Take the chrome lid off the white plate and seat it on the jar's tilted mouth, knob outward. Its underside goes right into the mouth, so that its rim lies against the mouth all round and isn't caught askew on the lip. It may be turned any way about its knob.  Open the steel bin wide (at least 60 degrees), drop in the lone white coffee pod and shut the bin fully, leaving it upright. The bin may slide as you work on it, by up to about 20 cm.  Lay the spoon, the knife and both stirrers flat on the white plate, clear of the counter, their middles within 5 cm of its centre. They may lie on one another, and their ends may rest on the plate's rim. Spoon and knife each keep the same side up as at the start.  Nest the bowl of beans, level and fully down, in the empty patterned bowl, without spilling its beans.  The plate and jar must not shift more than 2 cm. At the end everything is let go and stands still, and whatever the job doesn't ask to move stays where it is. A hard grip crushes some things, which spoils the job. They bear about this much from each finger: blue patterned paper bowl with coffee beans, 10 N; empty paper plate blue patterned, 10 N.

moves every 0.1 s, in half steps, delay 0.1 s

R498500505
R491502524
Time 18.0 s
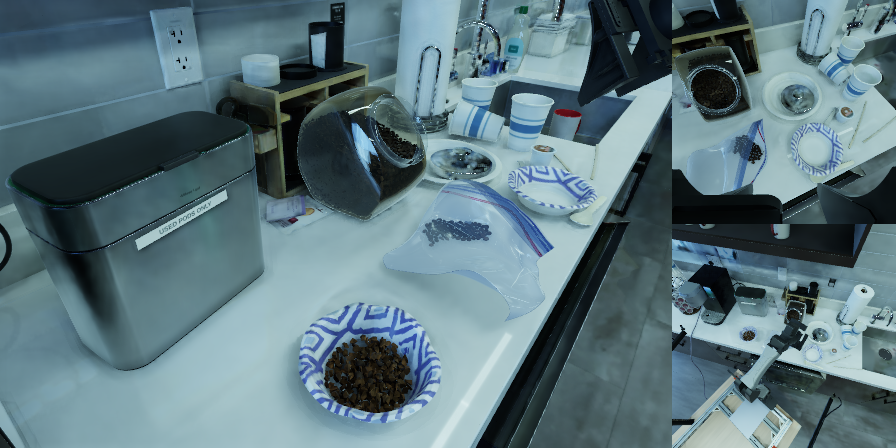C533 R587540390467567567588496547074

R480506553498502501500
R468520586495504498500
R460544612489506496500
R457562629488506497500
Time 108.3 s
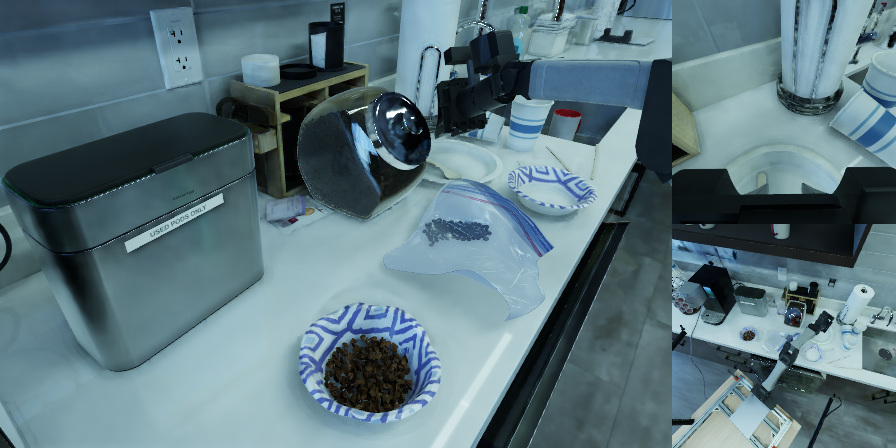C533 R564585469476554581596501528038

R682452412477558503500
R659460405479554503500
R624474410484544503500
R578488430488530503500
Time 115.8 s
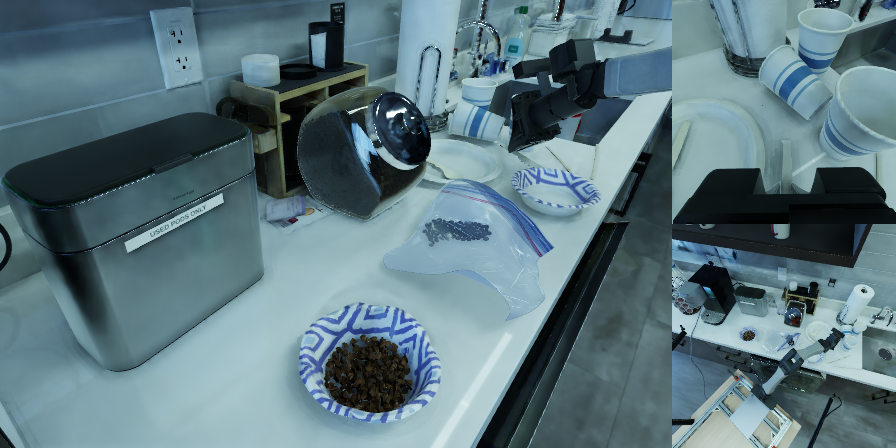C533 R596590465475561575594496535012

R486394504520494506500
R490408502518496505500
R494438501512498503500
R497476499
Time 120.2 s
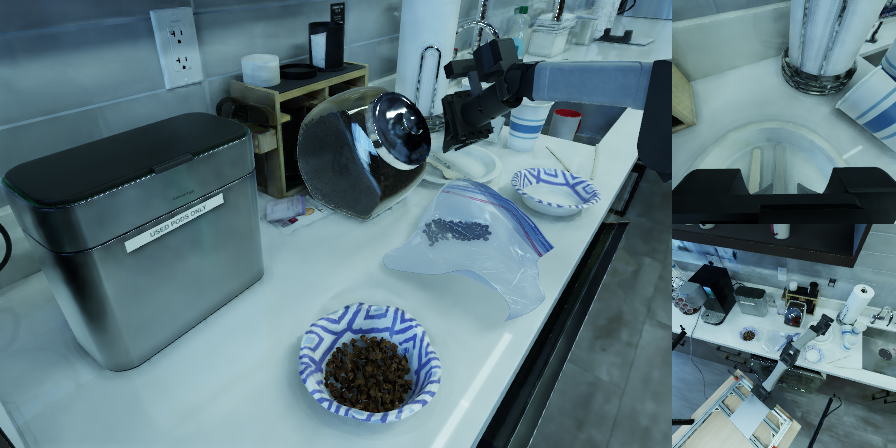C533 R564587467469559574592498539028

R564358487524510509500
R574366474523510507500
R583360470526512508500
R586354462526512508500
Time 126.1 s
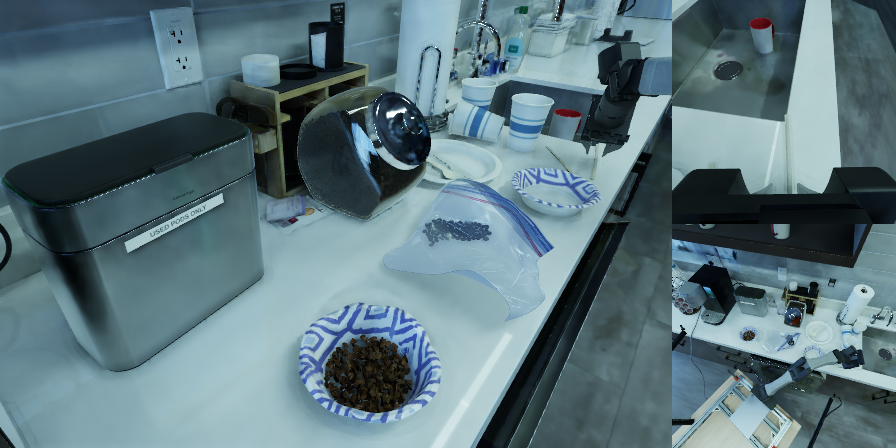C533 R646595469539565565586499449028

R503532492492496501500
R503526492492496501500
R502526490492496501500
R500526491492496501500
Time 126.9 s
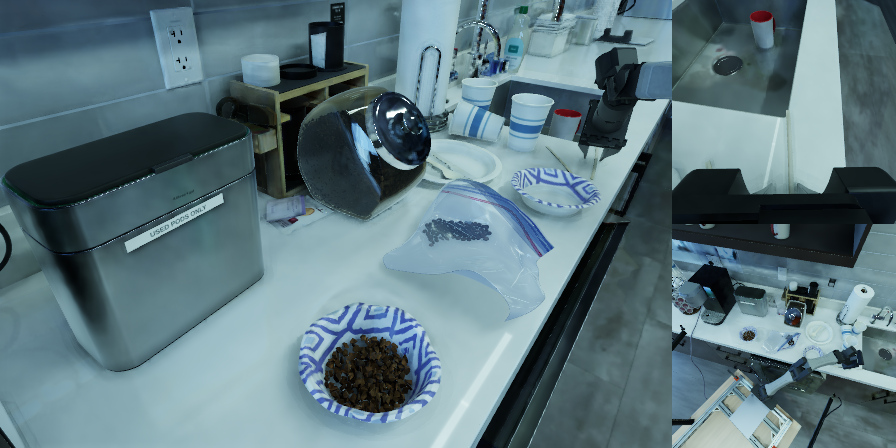C533 R646597469538567564587498450026

R506514493496498500490
R506514493496500500490
R506514493496500500491
R507512492496502500495
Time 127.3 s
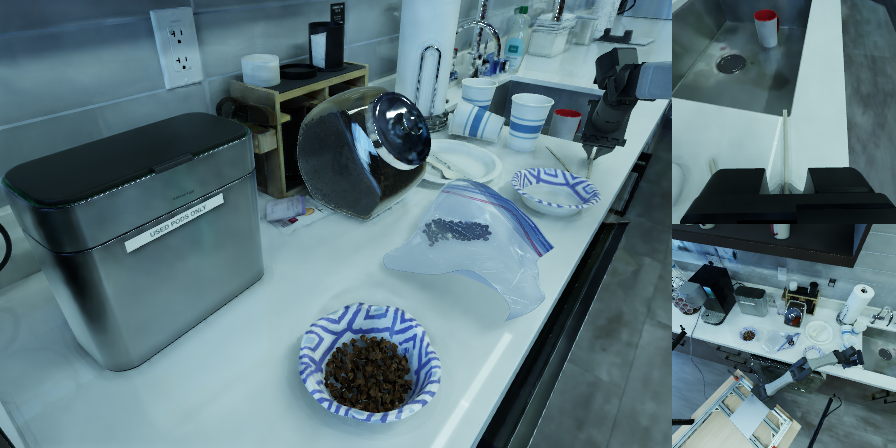C533 R645597469536567565588499452009

R506512493496502500495
R509512491497504497496
R507512492
R507514492
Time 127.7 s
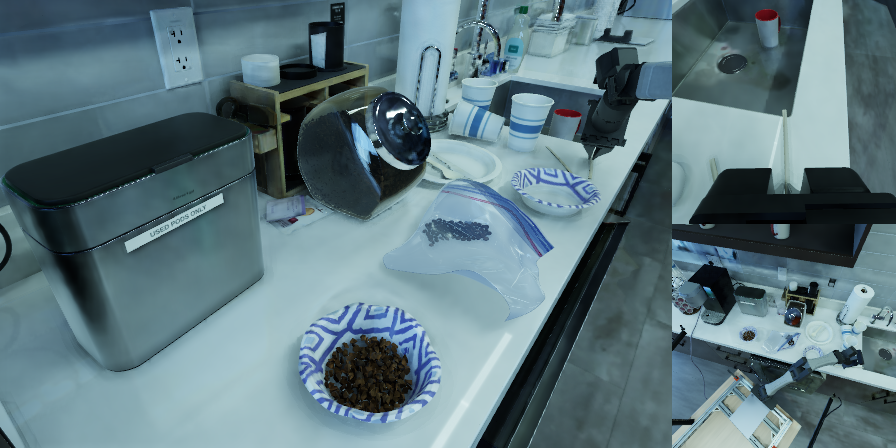C533 R645597469536567565588499453003

R508500494499504498505
R508488494
R508474494504504498500
R507458497507504497500
R509434496512504497500
R509408496516504497500
R505378498521502497500
R503346501528502499500
R497348508530500498500
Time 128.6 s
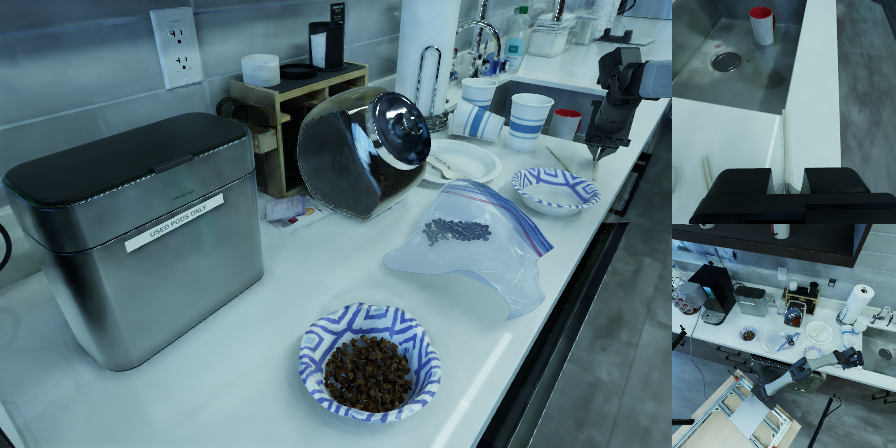C533 R647596467538568563587497451003

R490356513532498499500
R486376513528496499500
R486394513524496500500
R486404513522496501500
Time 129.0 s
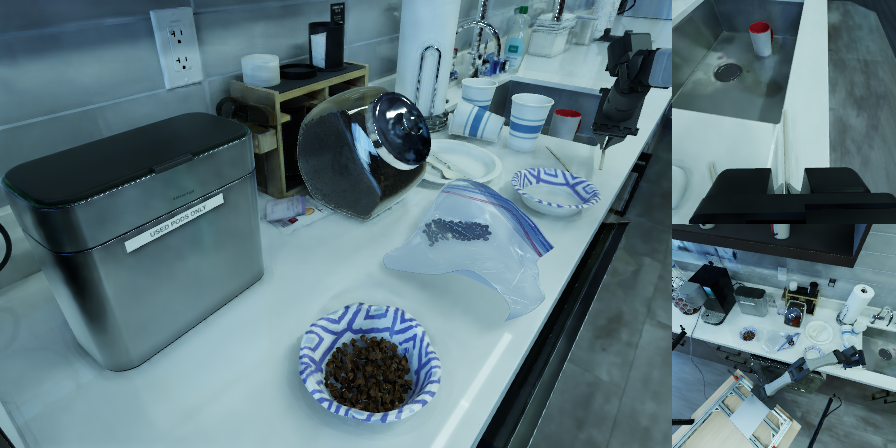C533 R648590467539565565587498450003

R486404513522496501500
R485408511522496499500
R487422510518496501500
R492450506512498501500
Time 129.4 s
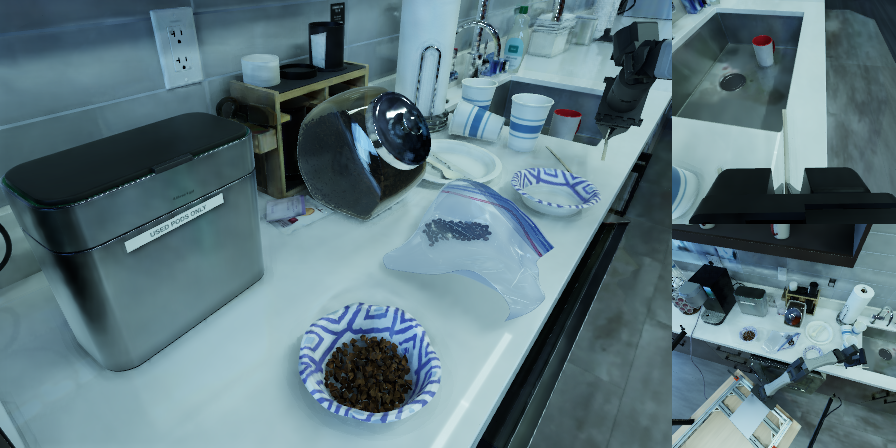C533 R648582468539561569587501450003

R494484505
R492506506
R494508505
R494508505
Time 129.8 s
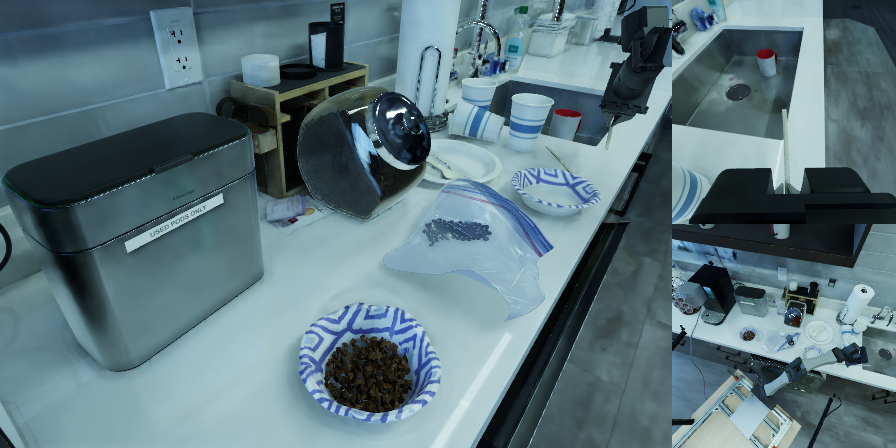C533 R648577468539558571587503450003

R495508504
R495506504
R495506504
R497508503
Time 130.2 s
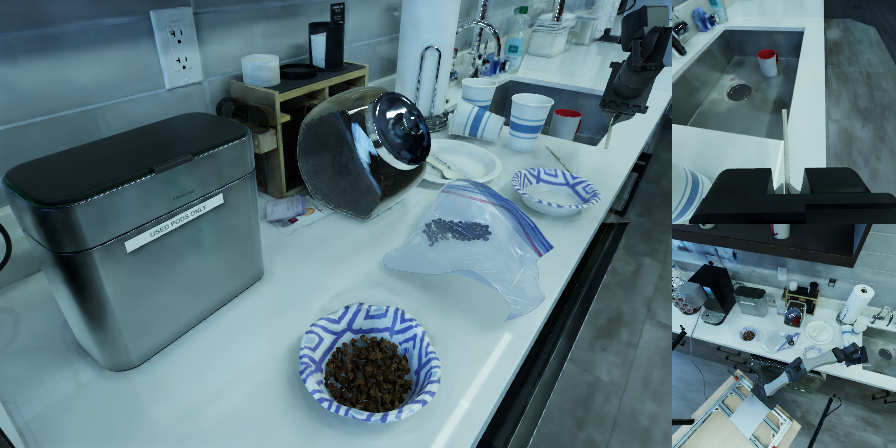C533 R648577468538558572587503451003

R498514501
R500516500
R500516500
R489498500501492497500
R480478500506486495500
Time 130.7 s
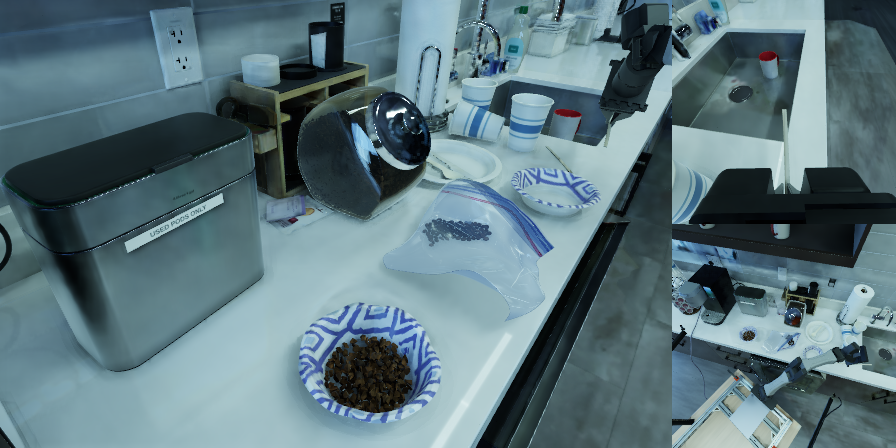C533 R647575469538557573587504451003

R471464498508480494500
R467454484507476490500
R454412475515468485500
R443374466521464478500
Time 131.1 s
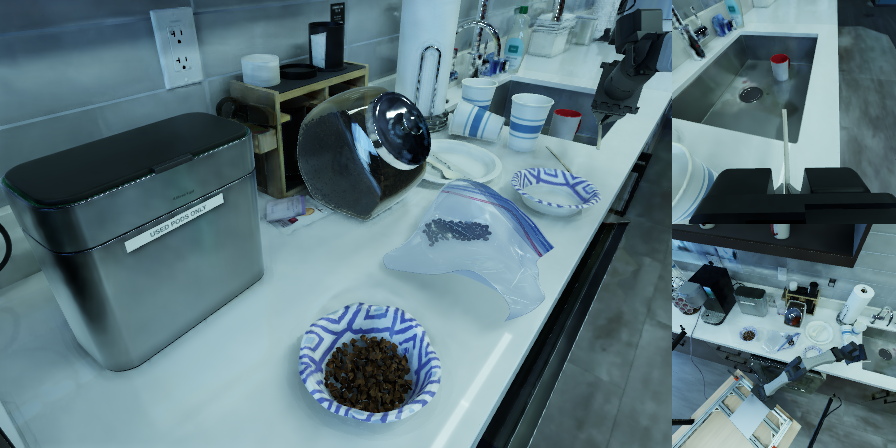C533 R643576471533554578591505458003

R425364459519462470500
R412372456515462465500
R411410457506470464500
R417444462500476465500
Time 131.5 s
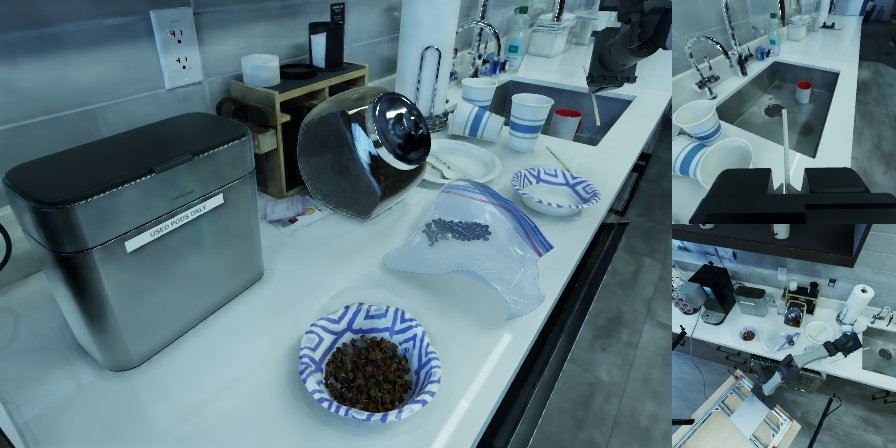C533 R630558468523541588597497477003

R431466467497482469500
R439480472494488472500
R442482473493492475500
R438476479496494476500
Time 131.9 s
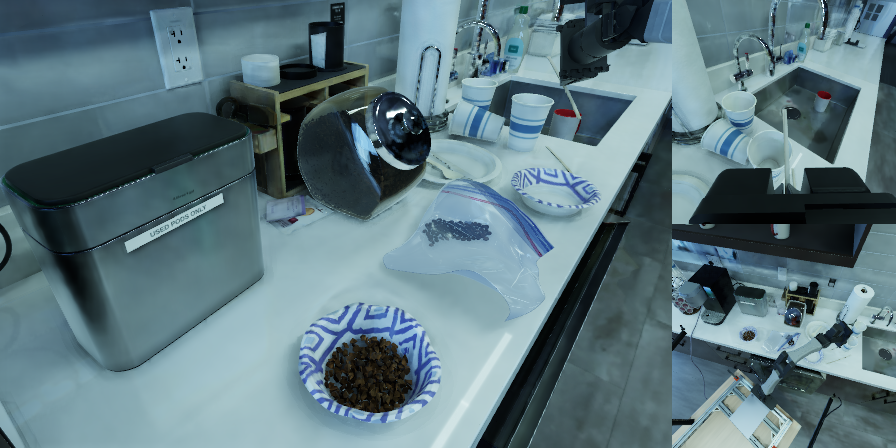C533 R612555465515542590598483492003

R463470490501498482500
R462490499499498487500
R460520503492498488500
R448538506488496488500
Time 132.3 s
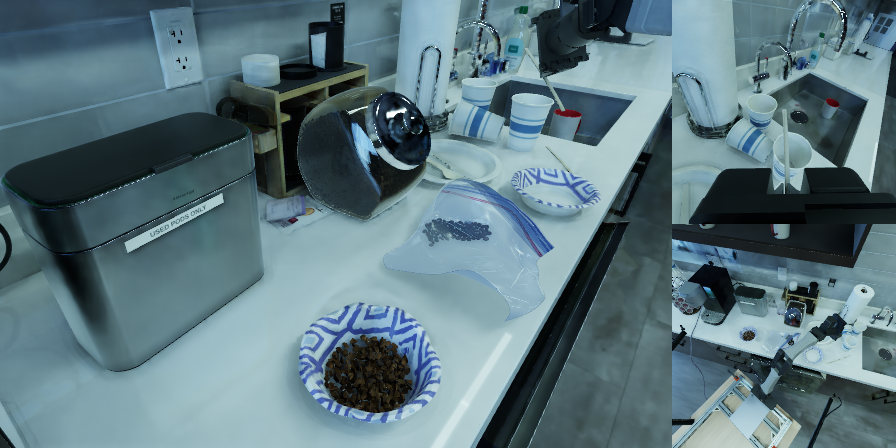C533 R602550464512540591598479496003

R457534502490498491500
R452530502493496494500
R453528503493496499500
R445532505491494500500
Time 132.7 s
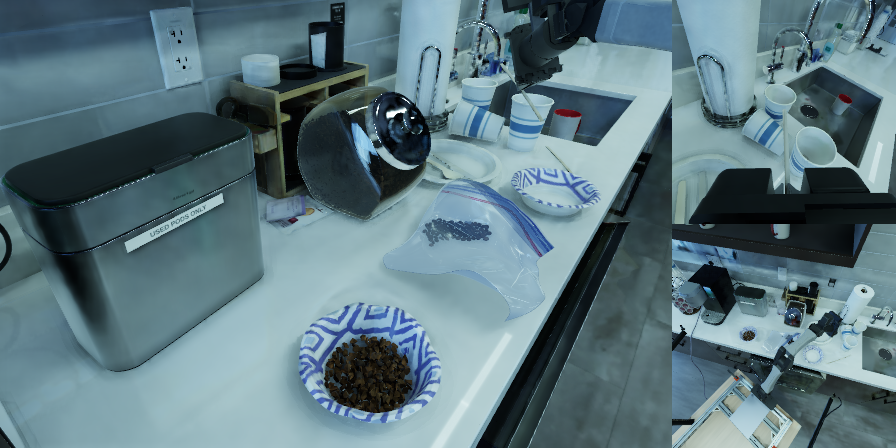C533 R592557465509545589597476502003

R458530504494496501500
R452538502493494503500
R450544501490492507500
R439550501489490509500
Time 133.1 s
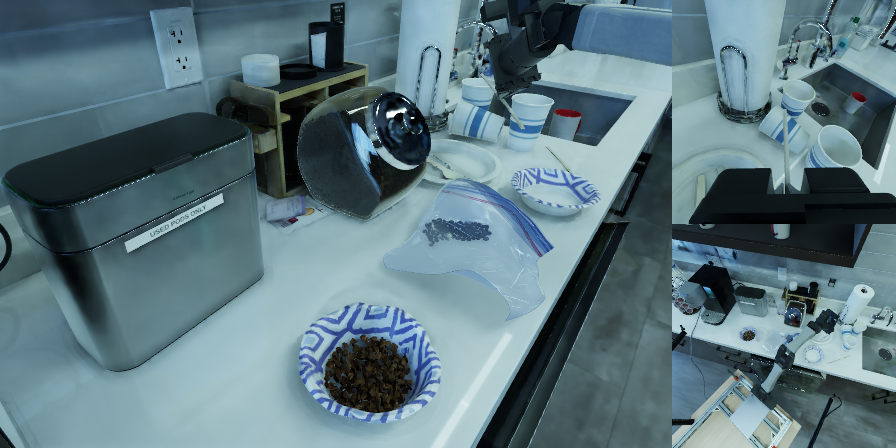C533 R583562466505548588597477507003

R452540500491492509500
R447546495487488510500
R444546492486486513500
R438548493487486515500
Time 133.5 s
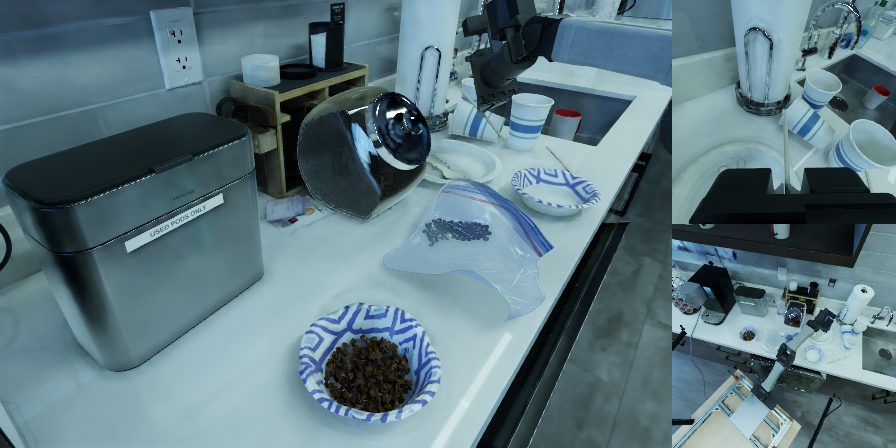C533 R574569465498553585598482513003

R430556485485482515500
R425560479481478515500
R445546481483482512500
R454540481485484511500
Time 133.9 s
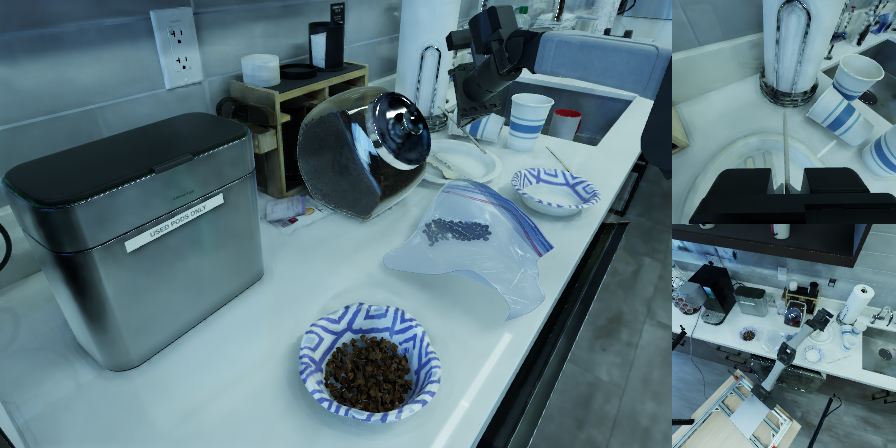C533 R564577464487559580597491523003

R461536480487486510500
R468540483488488508500
R476552485486490504500
R486564489485494500500
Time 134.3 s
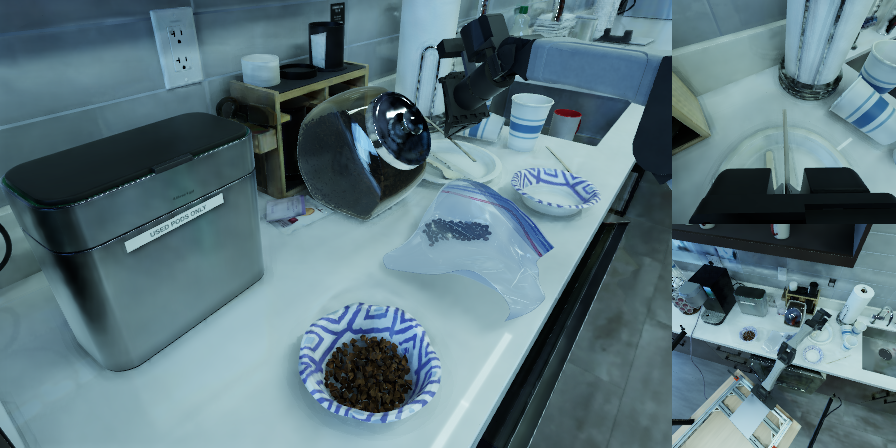C533 R558581462478562576595497530003

R496572491485498496500
R501558493489498496525
R502536495492500497525
R503522492495500498516
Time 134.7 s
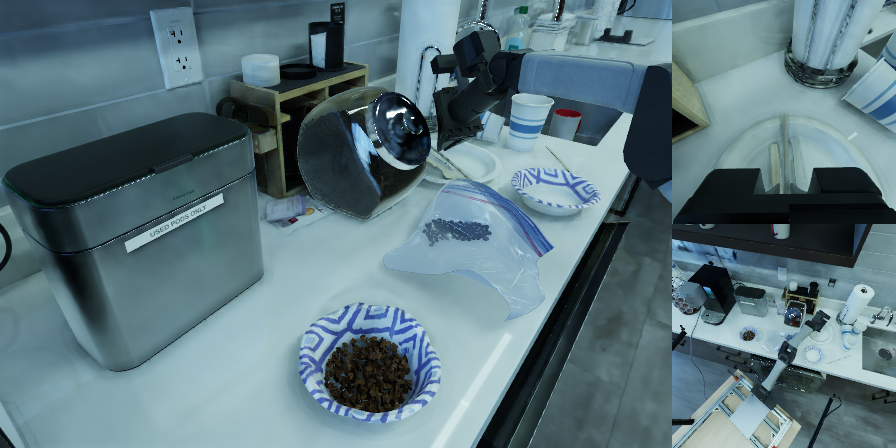C533 R557588461477565572595498532031

R504520494
R504520494495500498500
R504520494494500496500
R504520494495500498500
R513490499500502500500
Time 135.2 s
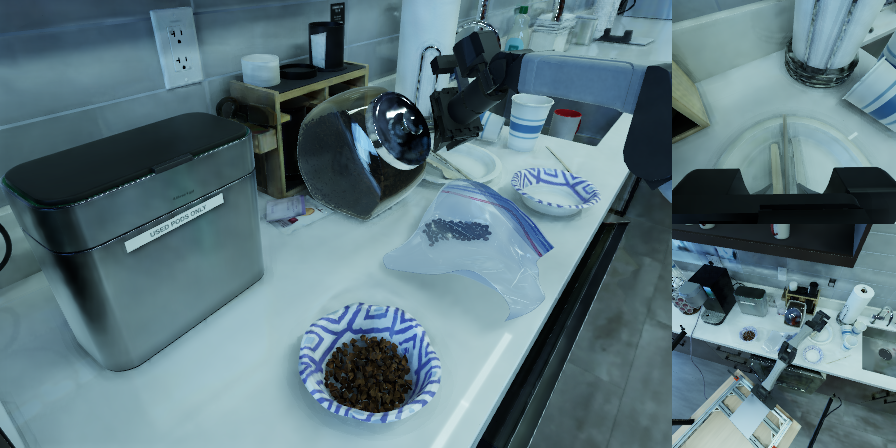C533 R557588461477566572595498532028

R523456503505502502500
R534444507508504503500
R540438506511506504500
R545430508511506504500
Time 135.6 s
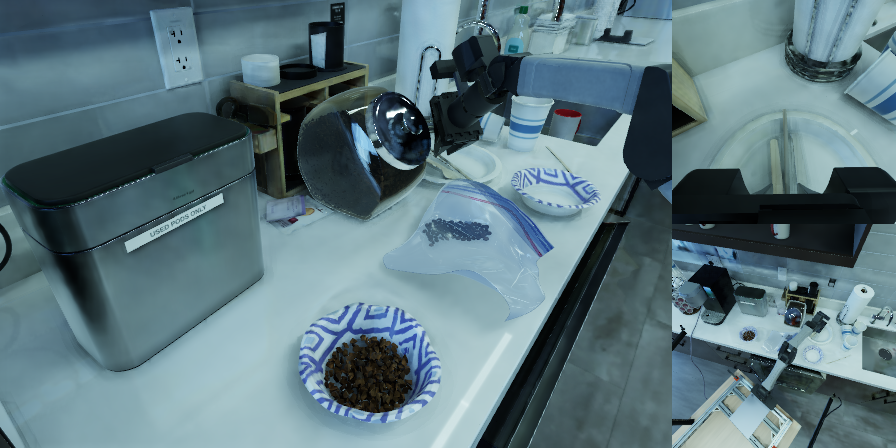C533 R557591460477567571595498532028

R546418510513508505500
R540412511513506505500
R534414507513504505500
R529420507513504505500
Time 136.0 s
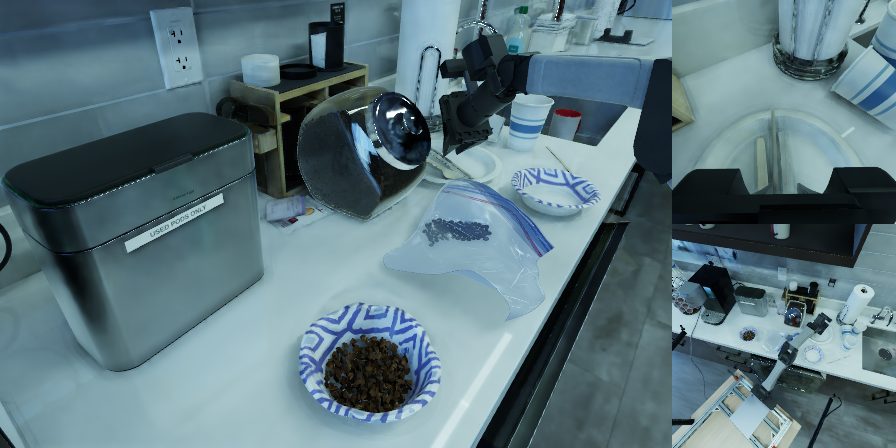C533 R562590461479567571596499529028

R530422504512504503500
R531424506512504503500
R528426505512504503500
R524428505512504503500
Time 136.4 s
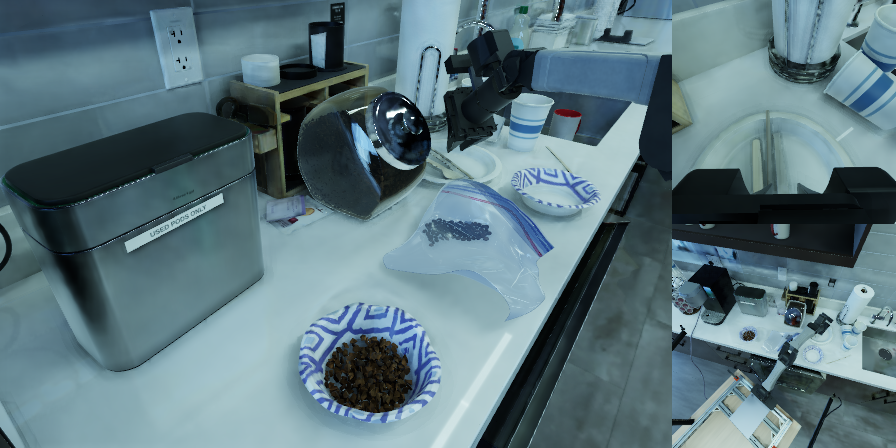C533 R564588461480566572596499528028

R521430504512502503500
R519432503512502503500
R519432503512502503500
R518432505512502503500
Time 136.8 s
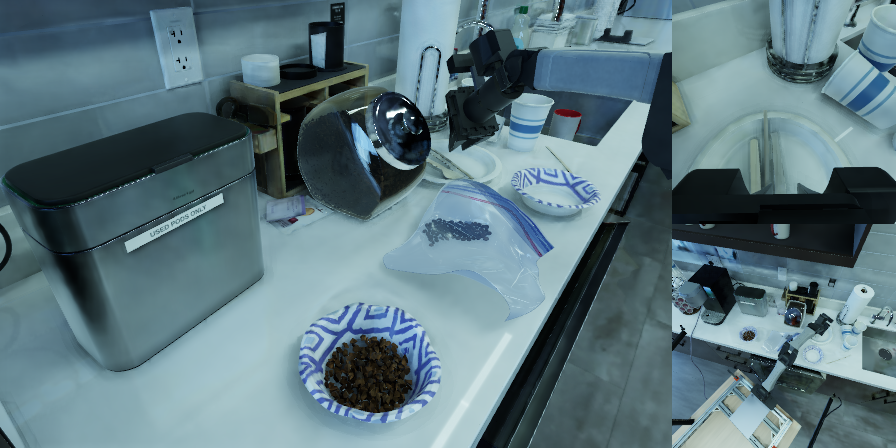C533 R565587461480566572596499527028

R516436506512502503500
R511454504510500502500
R503480501
R499508498
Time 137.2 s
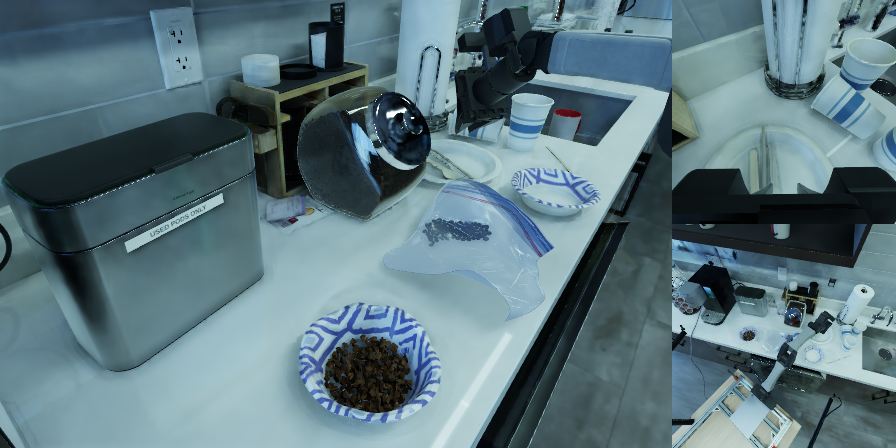C533 R567577462479561577597500526028

R499522498495500498500
R499522498
R497522499
R497520499
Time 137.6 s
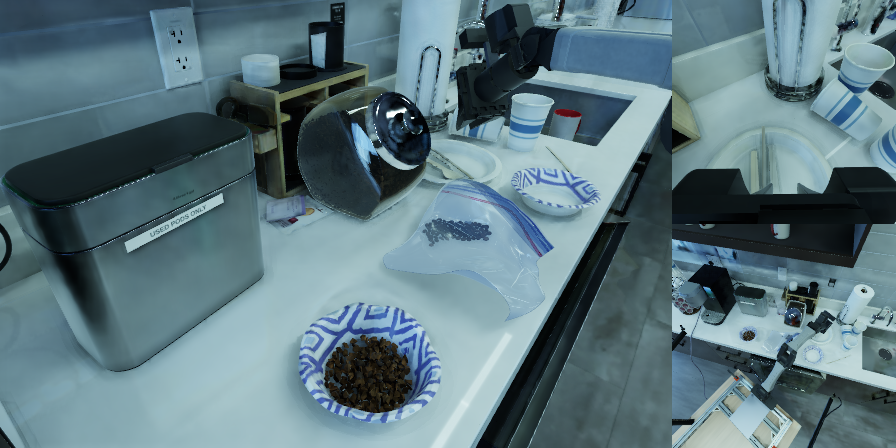C533 R567576462479560577596499526028

R497518499
R498518501
R498518501
R498518501
R498516501
R498512501
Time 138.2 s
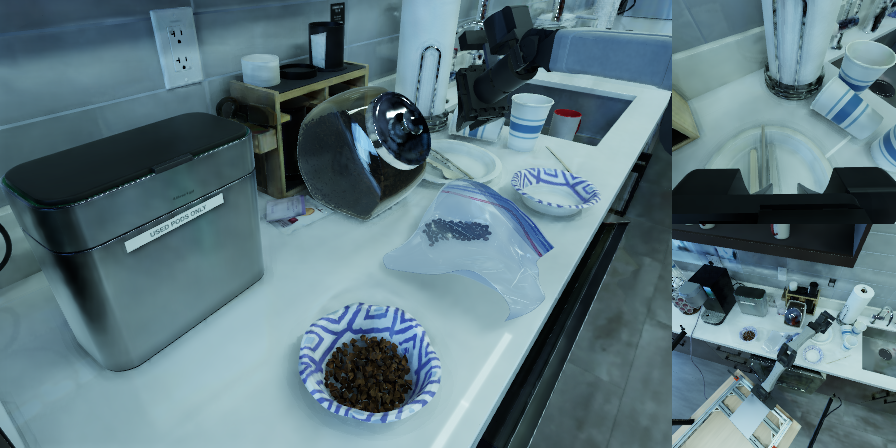C533 R567578462480561576596499526028

R501504502
hold
R499494503
R498494501
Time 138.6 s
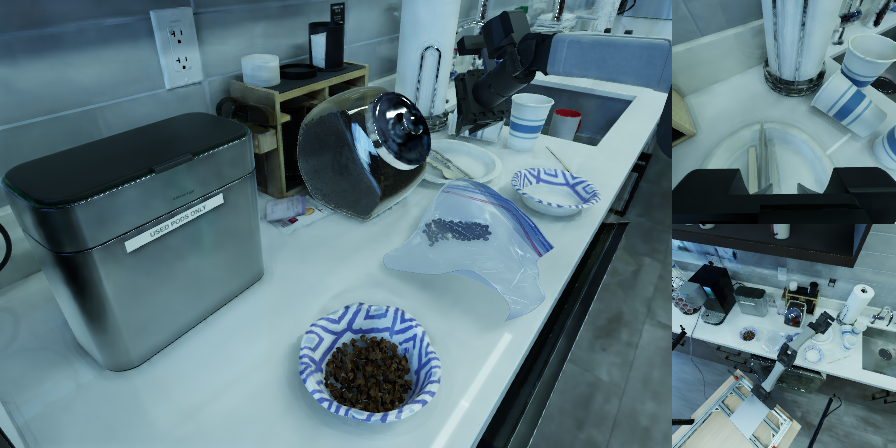C533 R567579462480562576596499526028

R498494501
R498494501
R499494503
R501494502
R501494502
R498494501
R512494503
R549494511503508501500
R602494518503516501500
R663498517502526499500
R707482506504534500500
R720458492512536501500
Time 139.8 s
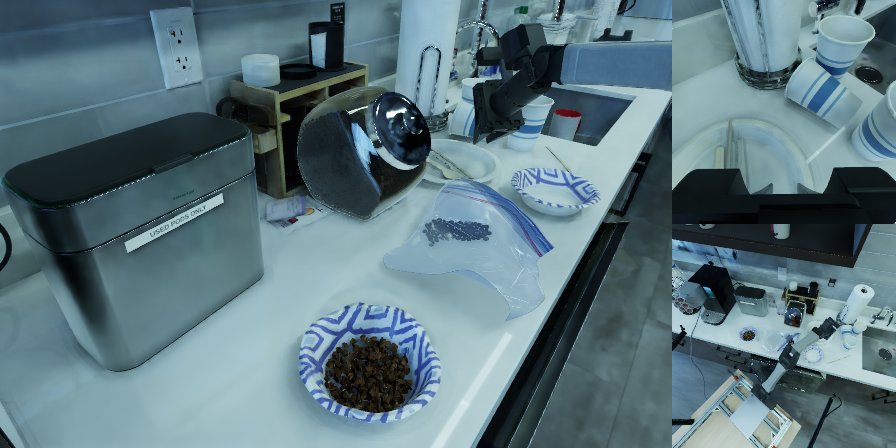C533 R588587465490564576599499514028

R708444475515534500500
R678448462513528499500
R640462455510522498500
R590474462505512498500
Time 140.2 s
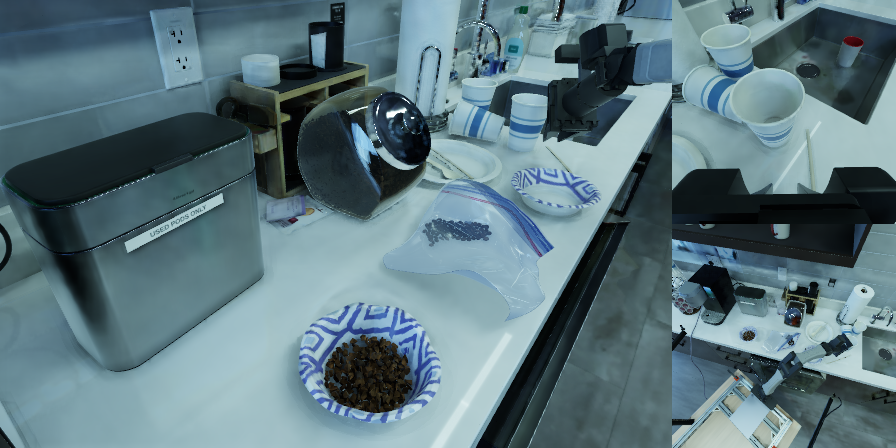C533 R619583463504560580600500494028

R540478471
R507474482
R496468486506496499500
R496464486508496499500
